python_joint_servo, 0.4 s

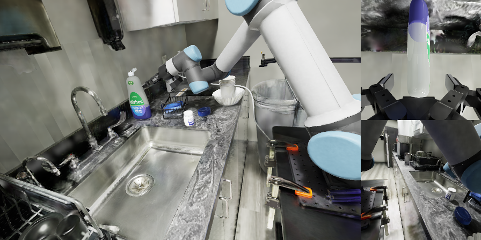R joints -215 -54 98 -194 -58 163, 776 -227 350, 91 0 -42, 0 100 0, 85. Camera 284 524 574, 37 -81 -46, -93 -35 -15
arm.servo_j([-3.757, -0.945, 1.708, -3.384, -1.018, 2.850])
arm.gripper.move(0.085)

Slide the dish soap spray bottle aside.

arm.servo_j([-3.741, -0.908, 1.655, -3.371, -1.033, 2.858])
